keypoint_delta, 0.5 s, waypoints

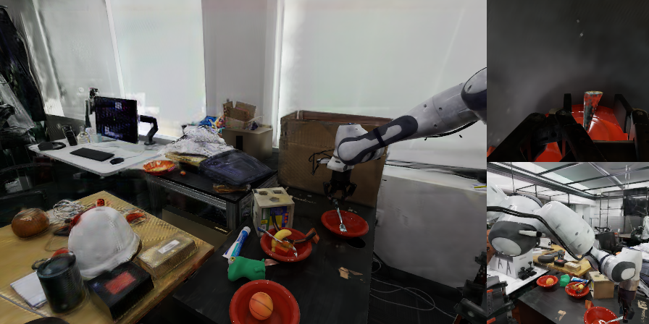R 413 525 910, -1 100 0, 100 1 0, 47. Camera 604, 0 35 94, 100 -1 0

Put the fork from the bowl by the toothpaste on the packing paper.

R497508500499501499508499499
